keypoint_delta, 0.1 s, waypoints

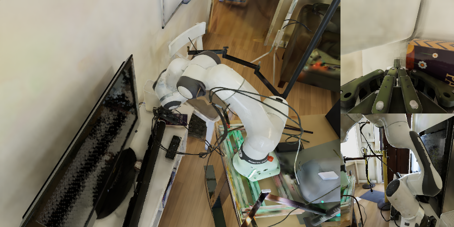R -98 1204 909, -55 83 6, 83 56 -7, 0. Camera 1223, 0 79 62, 100 0 0

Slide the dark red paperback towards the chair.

R558495492505502496498497497
